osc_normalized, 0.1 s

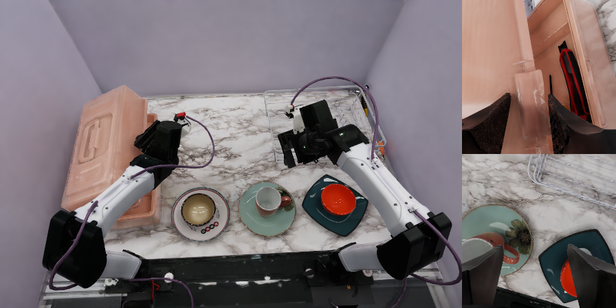R 300 -188 210, 53 20 -82, 36 -93 0, 76. L 378 282 210, 83 40 -39, -12 -55 -82, 45. Camera -154 17 924, 55 -1 -84, -3 -100 -1

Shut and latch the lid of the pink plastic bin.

[0.000, 0.000, 0.000, 0.000, 0.000, 0.000, -0.68, 0.004, -0.037, -0.069, 0.083, 0.011, 0.000, 0.03]
